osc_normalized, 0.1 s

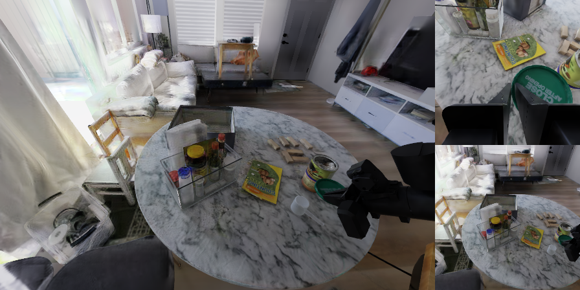R 434 6 163, 71 1 -71, 1 -100 0, 4. Camera 430 393 517, 60 -51 -62, -63 -78 3

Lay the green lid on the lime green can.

[0.082, -0.110, 0.003, 0.002, 0.002, -0.059, 1.00]
